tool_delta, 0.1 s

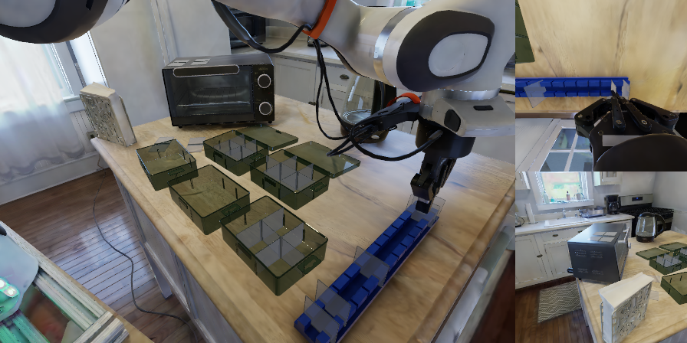R 294 329 380, 4 100 -4, 75 0 66, 2. Camera 384, -2 54 84, 100 4 0

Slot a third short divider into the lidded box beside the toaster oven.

R500500487500500500498
